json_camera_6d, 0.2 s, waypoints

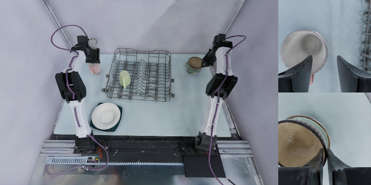R 462 -195 971, 13 12 98, 75 63 -18, 5. L -314 -227 986, 9 -15 99, 99 7 -8, 42. Camera 855, -2 -51 -86
{"right": {"position": [0.462, -0.195, 0.971], "rotation": [0.643, -0.766, 0.009, 0.755, 0.632, -0.178], "gripper": 0.005}, "left": {"position": [-0.314, -0.227, 0.986], "rotation": [0.058, -0.987, -0.152, 0.994, 0.070, -0.078], "gripper": 0.042}}

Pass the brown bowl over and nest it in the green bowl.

{"right": {"position": [0.458, -0.190, 0.983], "rotation": [0.629, -0.777, 0.025, 0.767, 0.614, -0.188], "gripper": 0.000}, "left": {"position": [-0.313, -0.226, 1.001], "rotation": [0.049, -0.988, -0.145, 0.996, 0.060, -0.070], "gripper": 0.042}}
